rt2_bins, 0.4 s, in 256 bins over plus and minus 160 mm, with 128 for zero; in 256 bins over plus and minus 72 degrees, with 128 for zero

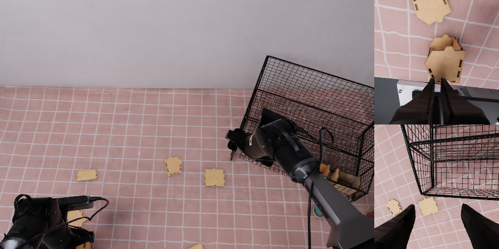R 364 -150 148, 25 10 -96, -38 -91 -19, 65. L 128 288 80, -20 0 -98, 11 -99 -2, 8. Camera 18 8 939, 47 0 -88, 0 -100 1

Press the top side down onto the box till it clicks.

0 128 128 128 128 128 128 88 130 128 122 128 128 128 238
